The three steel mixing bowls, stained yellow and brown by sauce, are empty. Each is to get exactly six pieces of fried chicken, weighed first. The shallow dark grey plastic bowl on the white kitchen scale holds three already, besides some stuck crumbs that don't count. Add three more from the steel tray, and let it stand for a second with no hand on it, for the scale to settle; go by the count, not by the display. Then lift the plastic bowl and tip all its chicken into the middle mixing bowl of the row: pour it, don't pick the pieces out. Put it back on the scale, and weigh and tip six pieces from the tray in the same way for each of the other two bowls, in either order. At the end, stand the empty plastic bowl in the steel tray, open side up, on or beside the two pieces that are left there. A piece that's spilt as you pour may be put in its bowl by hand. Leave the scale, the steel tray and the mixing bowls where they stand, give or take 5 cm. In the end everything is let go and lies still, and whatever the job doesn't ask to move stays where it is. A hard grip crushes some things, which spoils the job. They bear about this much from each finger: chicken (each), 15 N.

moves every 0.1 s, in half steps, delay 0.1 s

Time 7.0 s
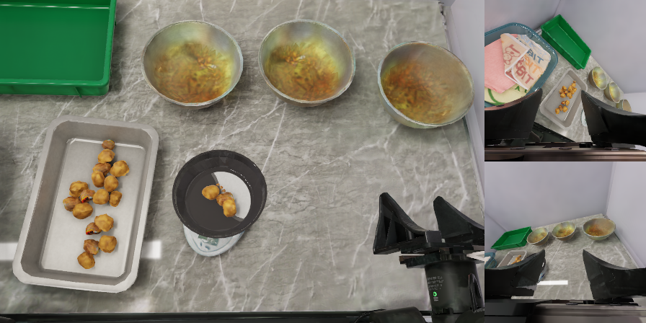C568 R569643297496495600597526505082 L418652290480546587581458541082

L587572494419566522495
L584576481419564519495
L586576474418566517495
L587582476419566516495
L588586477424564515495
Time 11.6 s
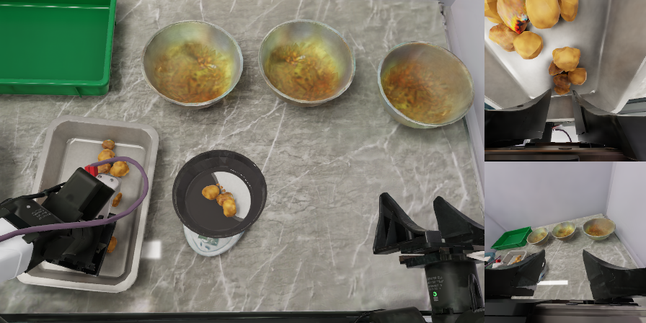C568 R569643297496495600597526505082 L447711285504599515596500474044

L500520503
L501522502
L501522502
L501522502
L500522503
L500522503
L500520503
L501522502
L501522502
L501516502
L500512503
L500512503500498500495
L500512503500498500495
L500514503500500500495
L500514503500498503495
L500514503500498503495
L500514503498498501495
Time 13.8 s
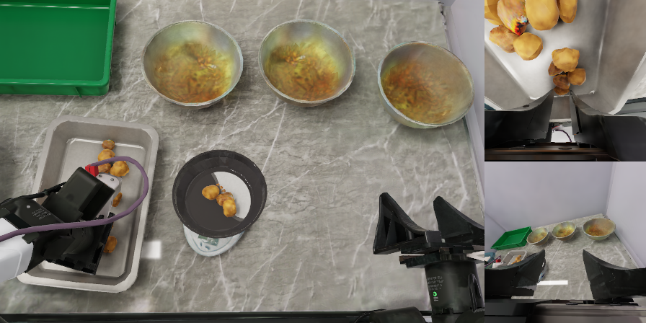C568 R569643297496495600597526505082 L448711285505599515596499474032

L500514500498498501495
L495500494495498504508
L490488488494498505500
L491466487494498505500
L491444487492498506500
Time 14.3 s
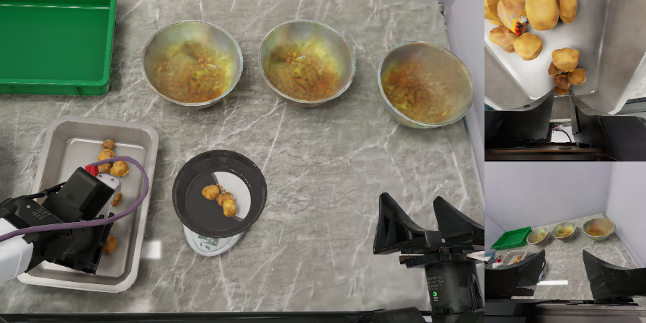C568 R569643297496495600597526505082 L447711285504599514596500474031

L501424502498498501500
L512412521507498496500
L510434518507498496500
L504458507
L500478500
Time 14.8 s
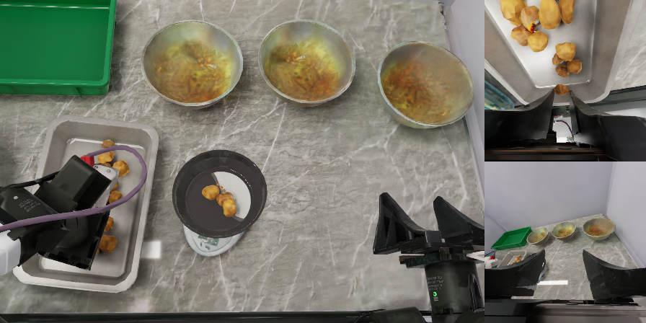C568 R569643297496495600597526505082 L447701285504599514596500474031

L501482502
L504482505
L504482507
L505484509
L505486509
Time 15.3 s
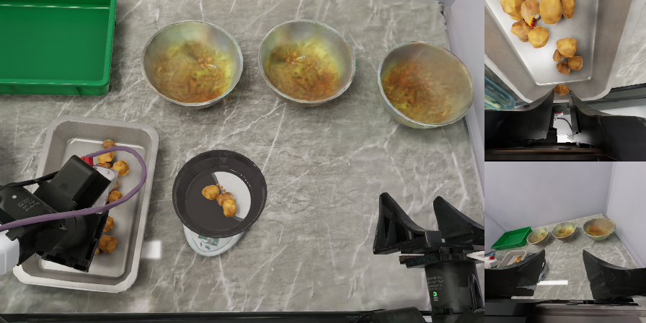C568 R569643297496495600597526505082 L447700285503599513596500473031

L502492506
hold
hold
hold
L510482502498498501500
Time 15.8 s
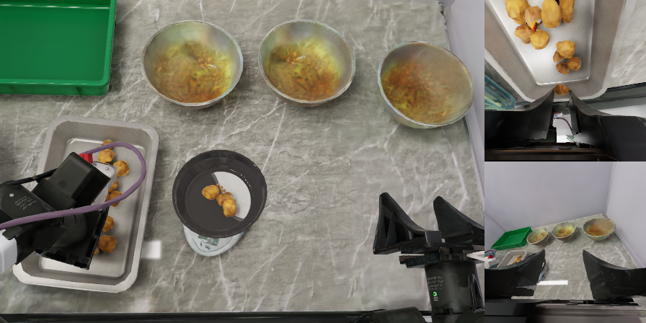C568 R569643297496495600597526505082 L448699286504599514597500474031

L521464503497496503500
L562434523500502500500
L592420537502506499500
L623430553505514496500
L638444561508520494500
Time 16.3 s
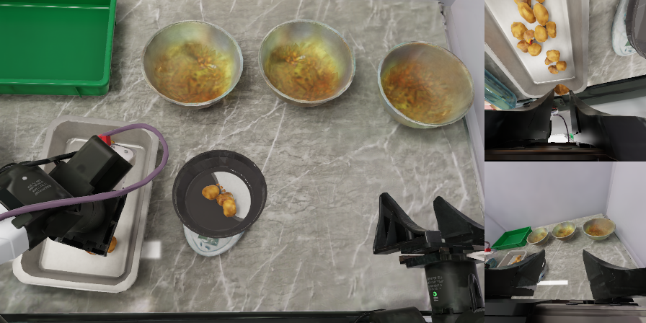C568 R569643297496495600597526505082 L462685292508598519595498469031

L644470561509526492500
L649486565511530491500
L654496566512532490500
L660496574515534487500
L661510576518534484500
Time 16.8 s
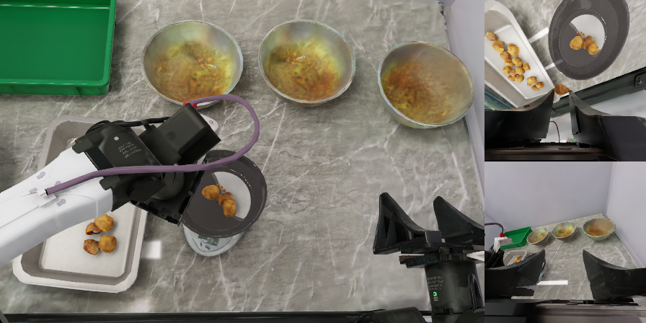C568 R569643297496495600597526505082 L491679304517596523589495454031

L658522575520534483500
L627556560515526484500
L601580551511520488500
L564590532506514492500
L542590522503510495500
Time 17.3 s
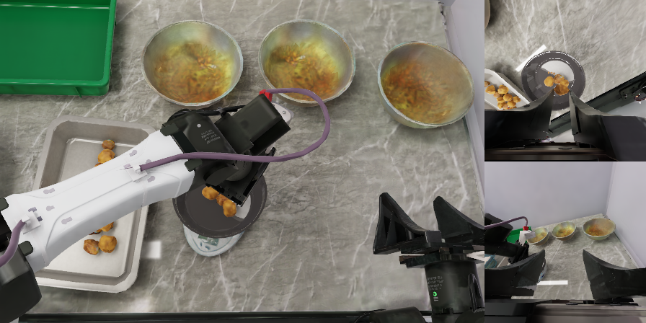C568 R569643297496495600597526505082 L513687314526593527582494443031

L525578511502508499500
L510570502498508501500
L506556500498508501500
L504544499498508501500
L504536499498506501500
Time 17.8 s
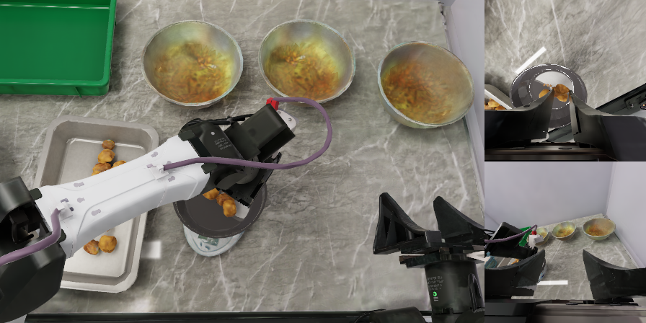C568 R569643297496495600597526505082 L514694315527592527581493442031

L504532499498506501500
L503532497498506501500
L503532497498506501500
L502530496498506501500
L500522497
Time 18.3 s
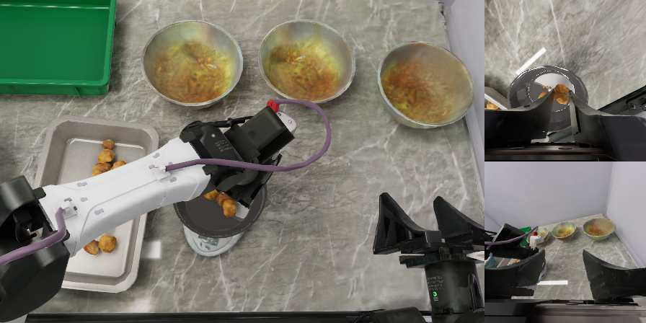C568 R569643297496495600597526505082 L515696315527592528581494441031

L502508499
hold
L503496500
L500496500
hold
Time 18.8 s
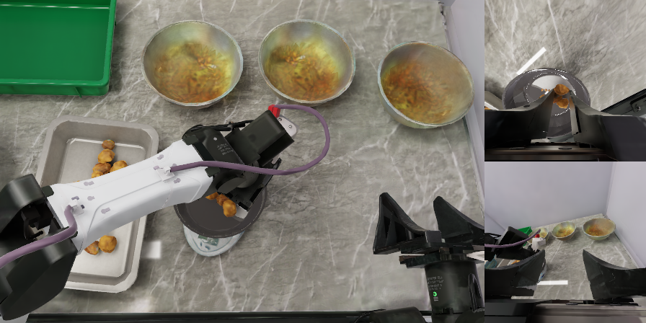C568 R569643297496495600597526505082 L515699315528592527579494440031

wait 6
L488478495495500504514
L475460489494500508513
L452420496492494509510
L436380508494490505500
L398384529493476504500
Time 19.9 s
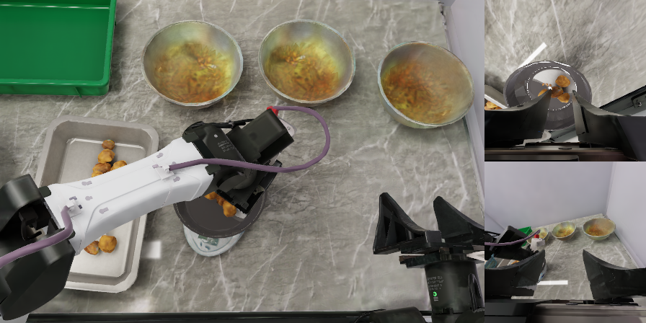C568 R569643297496495600597526505082 L512696313523595523580495440044

L364402544493462504500
L339442548489454509500
L331478542485452513500
L330510532482454516500
L333522529482456516500
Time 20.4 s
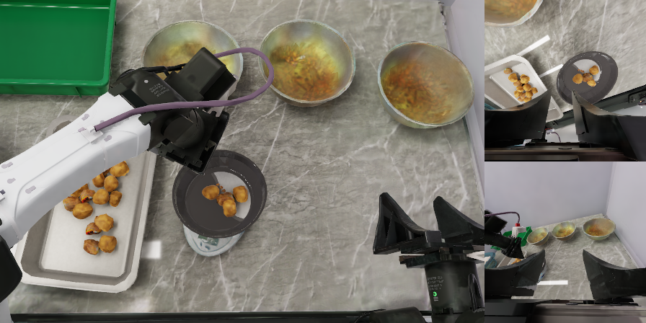C568 R569643297496495600597526505082 L485685324513597522593496462044

L343530531486462512500
L350534536491468508500
L370540529497478505500
L393544528500488503500
L428534517503494500500
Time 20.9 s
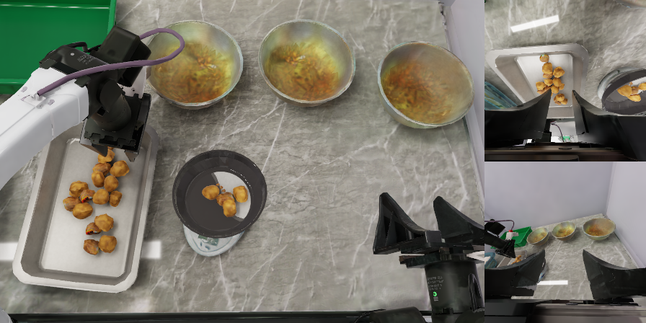C568 R569643297496496600597526505082 L458694330502599514599500484044

L452522512504498499500
L475508508
L487496506
L494490505
L494488505
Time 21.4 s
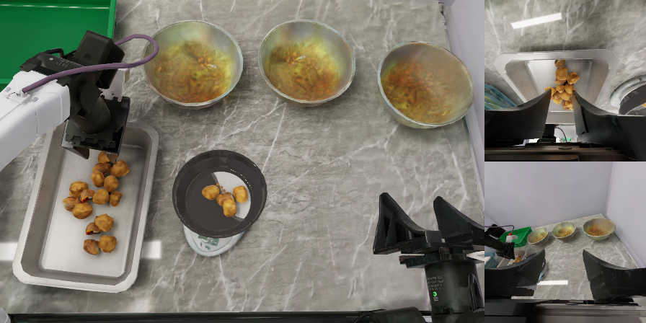C568 R569643297496496600597526505082 L451699331501599514599501486044

L493488501
L493488501
L493488501
L496490501
L497496500
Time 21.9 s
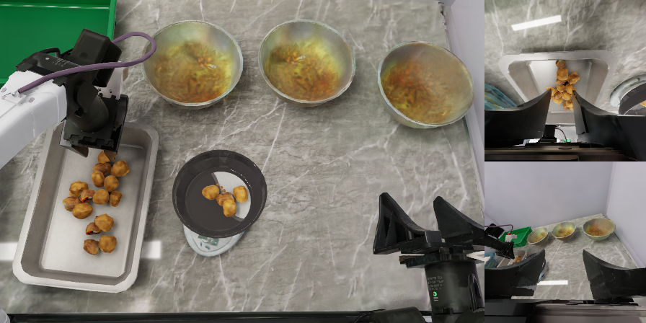C568 R569643297496496600597526505082 L450698332502599516599500486044

hold
hold
hold
L502510527498494501495
L504518554500488500495
L506540563500486500495
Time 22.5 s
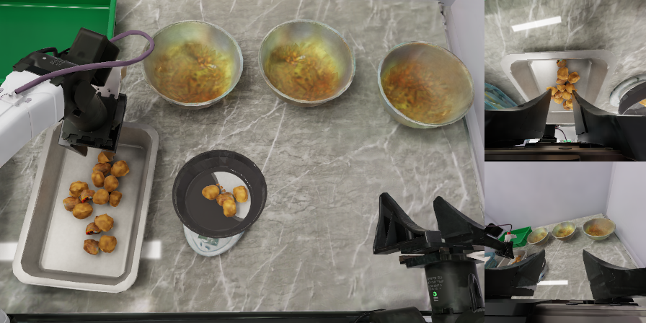C568 R569643297496496600597526505082 L450698332502599516599500486041

L508560562500488500495
L506566535497490500495
L507556523500494500500
L504544517
L503542510
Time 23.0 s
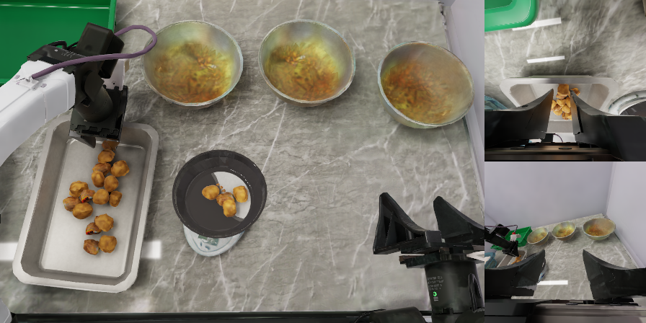C568 R569643297496496600597526505082 L451705339502599516599500489035

L500542503496494501500
L501542502496494501500
L501540502494494502500
L500540500494494502500
L499538498494494502500
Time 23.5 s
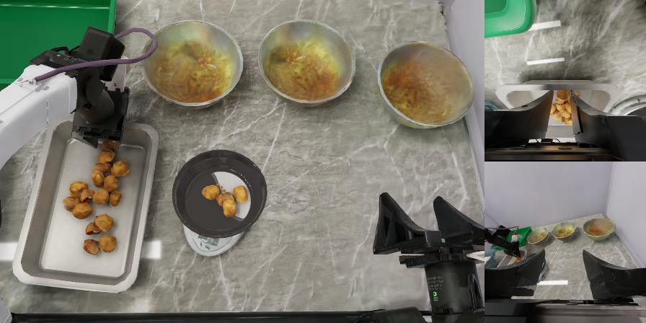C568 R569643297496496600597526505082 L451708340502598517599499489035

L499538496494494502500
L499534496494494502500
L499530498494494502500
L500528500494496502500
L500528500494496502500
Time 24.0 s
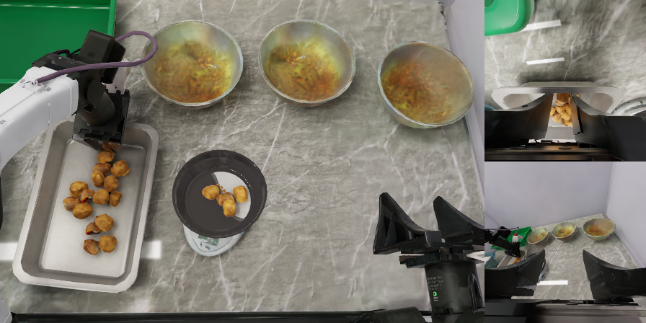C568 R569643297496496600597526505082 L451709340502598517599499490035

L500526500494496502500
L500522500496496501500
L500512503
L500512503
L500510503
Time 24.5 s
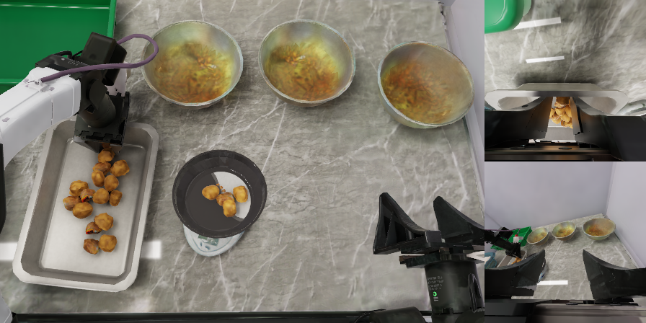C568 R569643297496496600597526505082 L451711339502599515600500491035

L500510503
L500510503
L501510502
L500510503
L500510503
L501510502
L501510502
L501510502498498501495
L501510502498498501495
L501510502498500501495
L501510502498500501495
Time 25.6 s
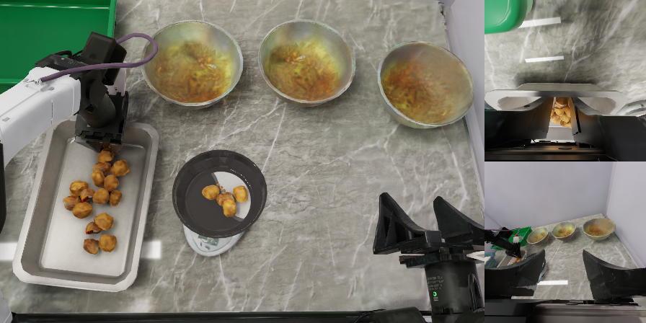C568 R569643297496496600597526505082 L451711339502599515600499492031

L501510502498500501495
L501510502498500501495
L500510503500502500495
L500510503500502500495
L501510502500502500495
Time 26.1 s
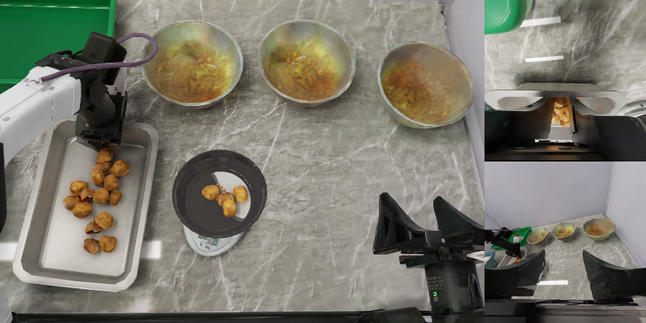C568 R569643297496496600597526505082 L451711340502599515600499492023

L500510503500502500495
L498510501498502501495
L498510501500502503495
L498510501501502502495
L498510501500502500495
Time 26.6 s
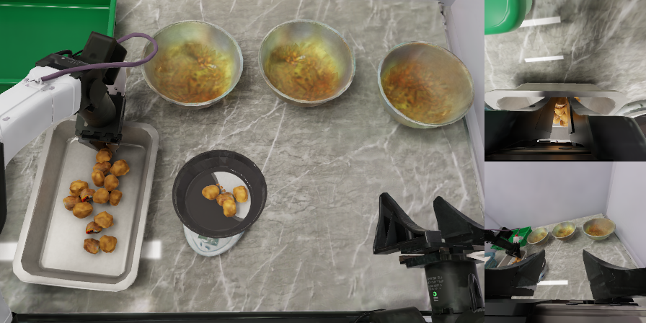C568 R569643297496496600597526505082 L451711340502599515600499492020

L497498497497502503508
L495484491495502504500
L497464490494502502500
L495442488494502502500
L497422497498502501500
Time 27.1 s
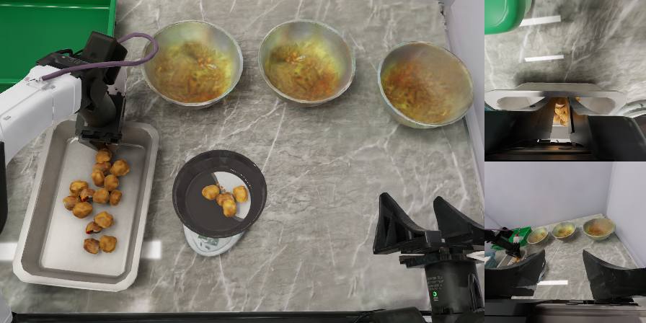C568 R569643297496496600597526505082 L451710339501599513600500492020

L501408507504502499500
L501422504
L499438498
L496452493
L496454493
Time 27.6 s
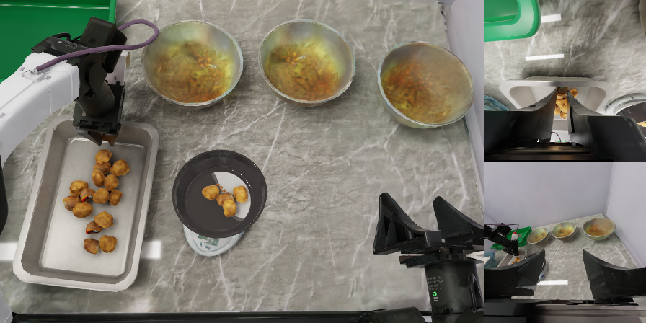C568 R569643297496496600597526505082 L451705340501599512600500492020

L497454497506502500500
L499454498507502499500
L500456500507502499500
L501460504509502498500
L501474504507502499500
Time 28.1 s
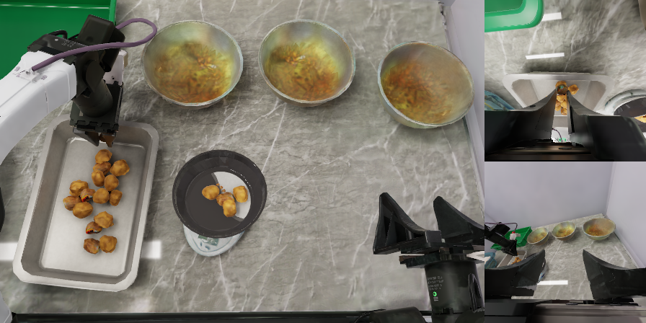C568 R569643297496496600597526505082 L451700340501599514600500492020

L501494502
L500508497
L500512497
L500512497
L500512497
L500512497
L500512497
L500512497
L500512497
L500510497
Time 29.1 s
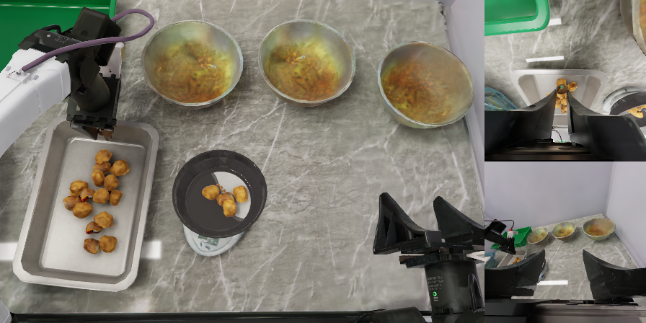C568 R569643297496496600597526505082 L451697340502599516600500492020

L511492482494500502500
L522474468491498502500
L557442446494506500500
L591412434499514498500
L624396429509528492500
L639390426518538487500
L645404421523548483500
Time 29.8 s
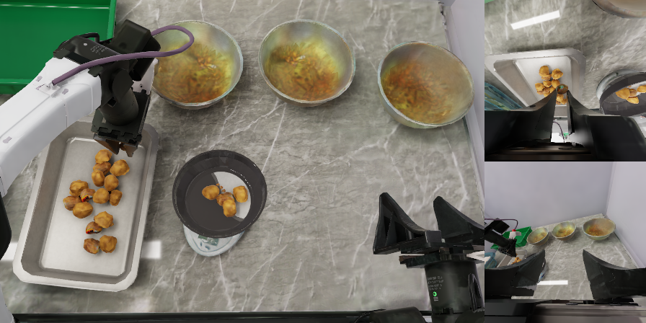C568 R569643297496496600597526505082 L465692330502599512598501478020

L646424418521552482500
L645452424520552480500
L645472432522552479500
L620504453519538479500
L595536467516528481500
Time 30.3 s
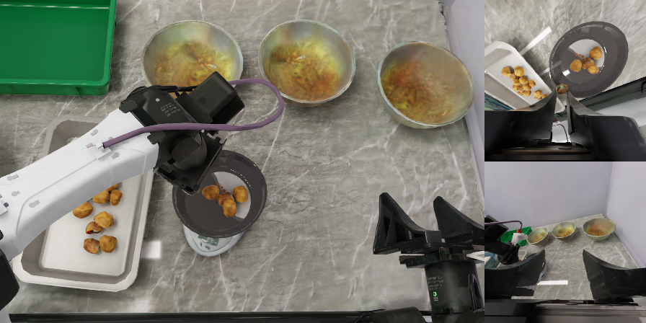C568 R569643297496496600597526505082 L493685312514597518583498445020

L555560482510514487500
L529568494504504492500
L520552502503500495500
L515542503502500496500
L513524502
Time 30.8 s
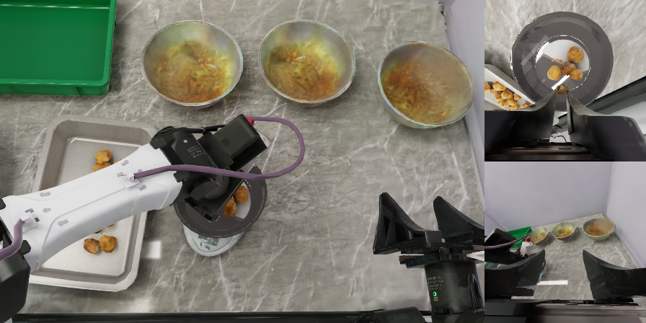C568 R569643297496496600597526505082 L500696307519596519578497437020

L510512502
L511504504
L510502502
L508502501
L506504500
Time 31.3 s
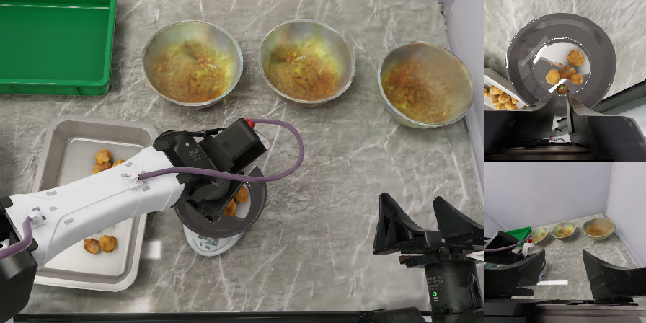C568 R569643297496496600597526505082 L501698307519596519578497437020

L503504500
L500504500
hold
hold
hold
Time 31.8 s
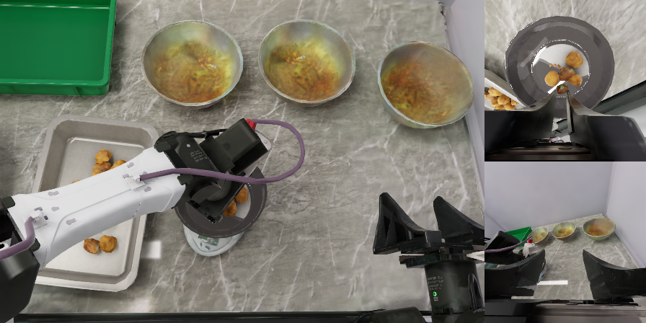C568 R569643297496496600597526505082 L502698307520596520578497437020

hold
L492478494495500504514
L486458486494500508513
L465416480494502508510
L452376480494504505500
L411392473497506503516
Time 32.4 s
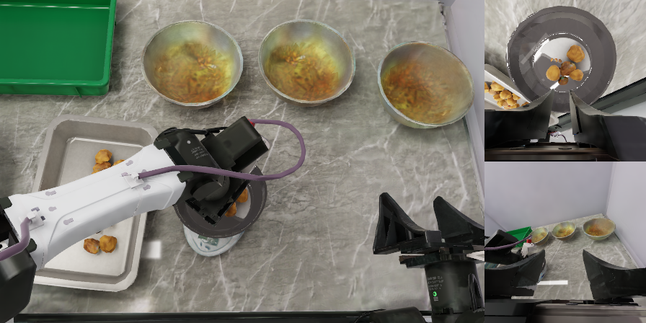C568 R569643297496496600597526505082 L499694305515597516578498437033

L375412464498510501516
L342452456498510504512
L327488450494512508500
L338522451492512509500
L349540455495512507500
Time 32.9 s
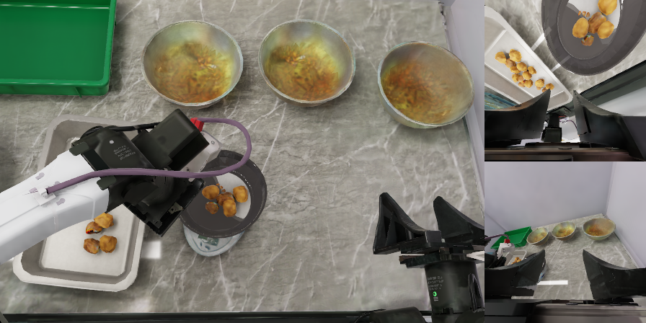C568 R569643297496496600597526505082 L472687298512598514577500437048

L374550460497510503500
L399550470502510499500
L433538483503508495500
L456528488503506495500
L482510497503506495500
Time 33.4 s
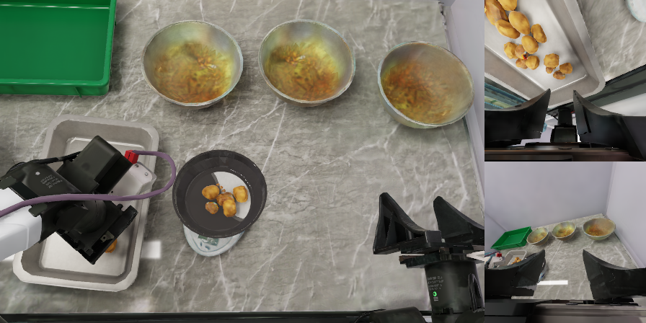C568 R569643297496496600597526505082 L450698290507599510578501437048

L496498501505506493500
L502492506505506493500
L502490506502506493500
L501490502500504494500
L500490500500504494500
